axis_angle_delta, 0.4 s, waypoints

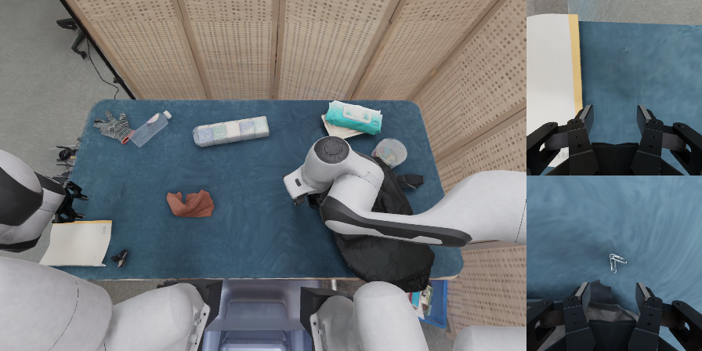R 376 -127 81, 0 -1 -100, 88 47 0, 52. L 284 646 41, 4 0 -100, 99 10 4, 50. Camera 134 2 851, 36 2 -93, 8 -100 0

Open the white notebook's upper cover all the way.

right position: 0.0 0.0 0.0; gripper: 5.2
left position: -0.2 0.5 -1.5; rotation: 0.40 -0.86 -0.31 1.6; gripper: 5.0
